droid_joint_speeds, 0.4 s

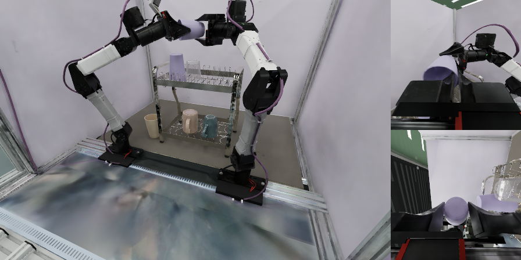R joints 36 82 115 -32 -21 87, 263 -13 566, 55 84 1, 2 0 -100, 65. L joints -69 66 90 -2 -19 7, 183 10 571, 62 -70 35, -75 -66 1, 9. Camera -578 -304 584, 81 29 -51, 34 -94 0

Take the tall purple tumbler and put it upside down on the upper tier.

[0.00, 0.00, 0.00, 0.00, -0.01, 0.00, 0.74, -0.01, 0.01, 0.00, 0.05, -0.02, 0.00, 0.61]
